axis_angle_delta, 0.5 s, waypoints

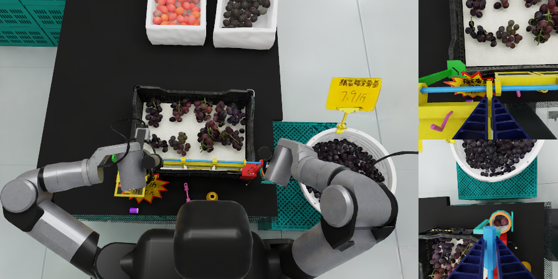R 324 -288 312, 19 -31 -93, -98 3 -21, 17. L 326 191 322, 31 1 -95, -3 -100 -2, 8. Camera 79 -8 1394, 29 -1 -96, 1 -100 2

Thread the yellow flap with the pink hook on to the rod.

right position: 0.1 -0.1 0.2; rotation: -0.42 -0.91 0.01 0.4; gripper: 0.0
left position: 0.0 -0.1 0.0; rotation: -0.93 0.09 -0.36 0.1; gripper: 0.0
